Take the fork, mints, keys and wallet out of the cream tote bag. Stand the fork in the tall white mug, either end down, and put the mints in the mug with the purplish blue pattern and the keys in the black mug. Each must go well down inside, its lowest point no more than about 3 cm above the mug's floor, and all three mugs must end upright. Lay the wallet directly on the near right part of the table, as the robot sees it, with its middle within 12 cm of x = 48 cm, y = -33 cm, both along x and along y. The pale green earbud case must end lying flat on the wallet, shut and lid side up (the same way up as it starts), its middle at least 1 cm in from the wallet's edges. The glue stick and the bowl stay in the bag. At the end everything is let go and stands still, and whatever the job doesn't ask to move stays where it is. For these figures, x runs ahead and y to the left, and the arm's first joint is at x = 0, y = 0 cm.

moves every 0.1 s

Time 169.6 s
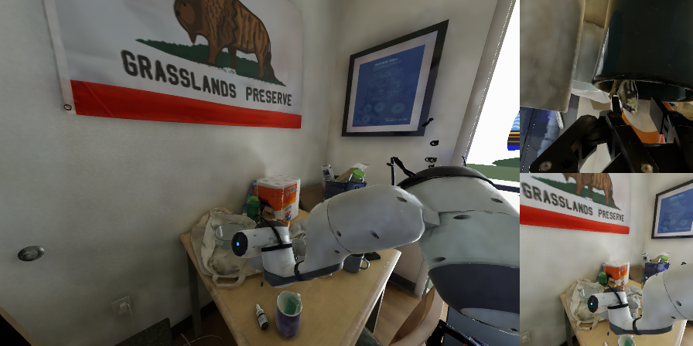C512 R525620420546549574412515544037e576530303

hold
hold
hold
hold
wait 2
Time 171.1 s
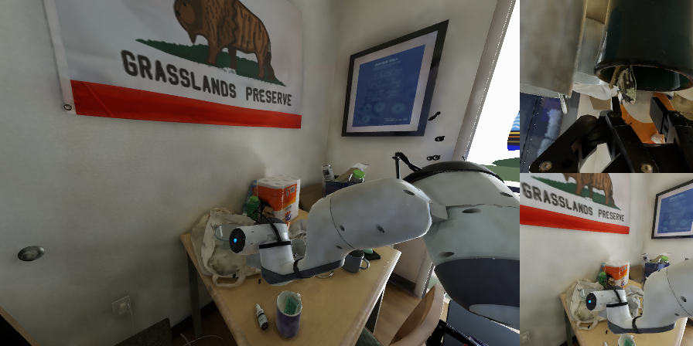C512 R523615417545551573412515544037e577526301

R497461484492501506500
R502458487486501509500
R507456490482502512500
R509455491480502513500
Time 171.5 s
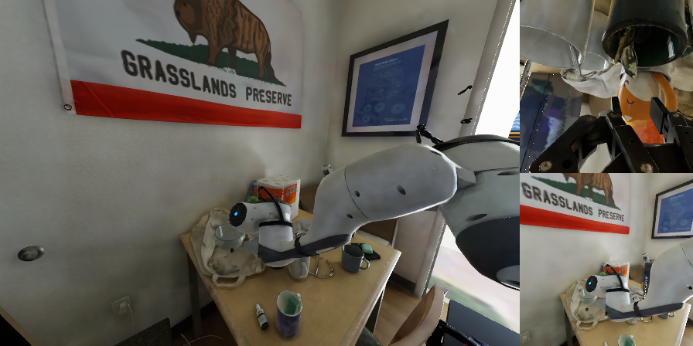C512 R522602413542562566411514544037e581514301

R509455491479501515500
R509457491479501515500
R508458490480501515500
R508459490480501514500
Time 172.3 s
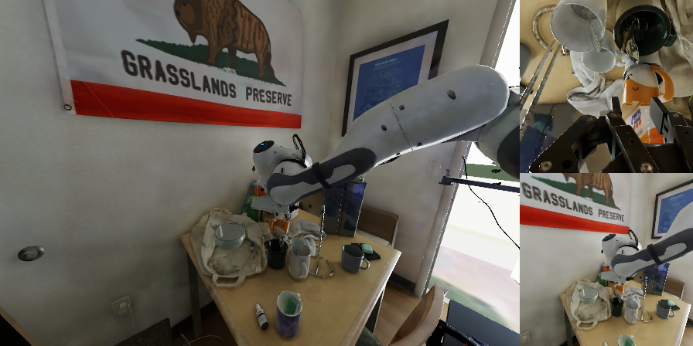C512 R525581409527587542409508542037e597493307

R501509501
R501507504
R501504506
R500503506
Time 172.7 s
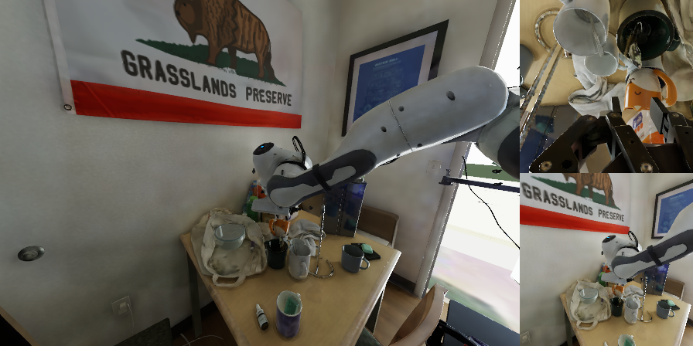C512 R526583408528587541410509542037e597493307

R499502506
R498501505
R497500504
R496499504
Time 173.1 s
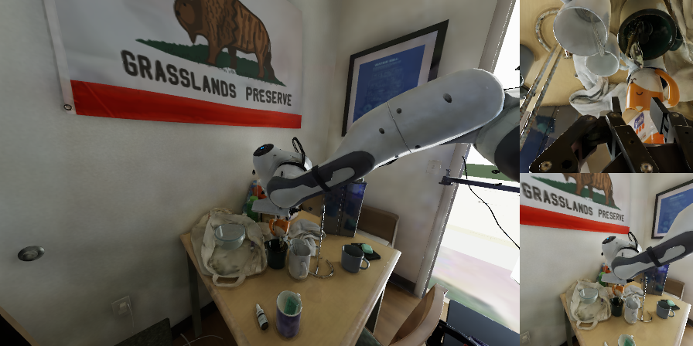C512 R526583409528587541410509542037e597494307

R496498503
R497498503
R499499502
hold
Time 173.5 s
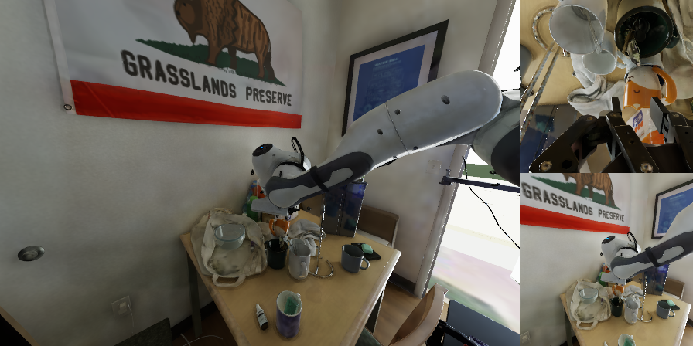C512 R525583410528586542410508543037e596494307

hold
hold
hold
hold
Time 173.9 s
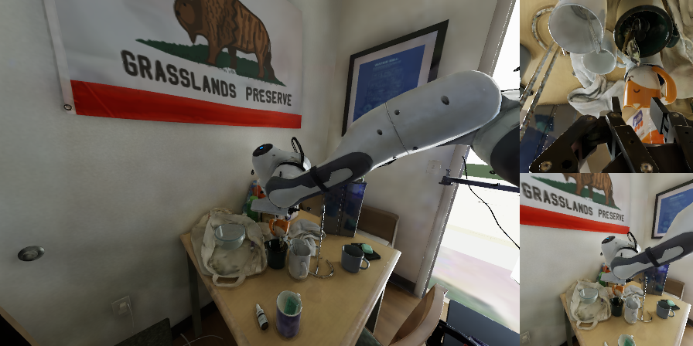C512 R525583410528586542410508543037e596495308

hold
hold
hold
hold
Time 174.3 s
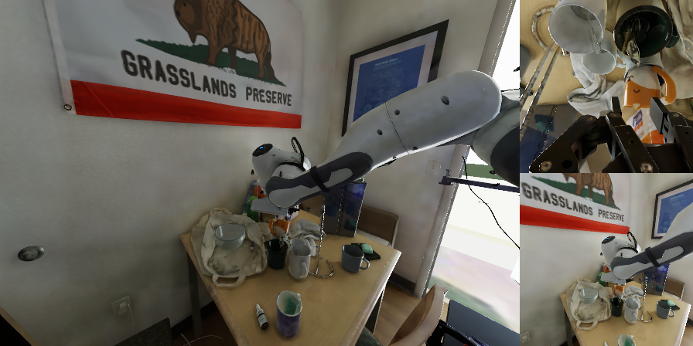C512 R525583410528586542410508543037e596495307

hold
hold
hold
hold
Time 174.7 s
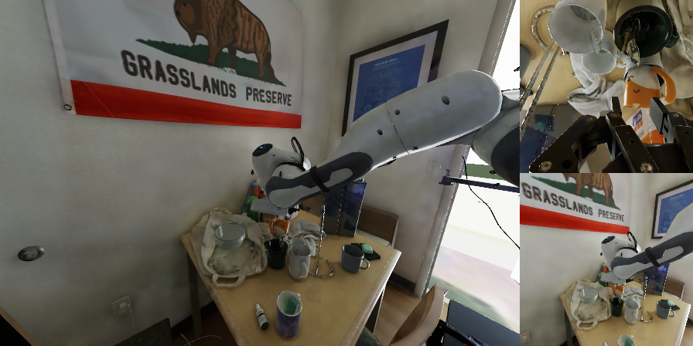C512 R525583410528586542410508543037e596495307

done
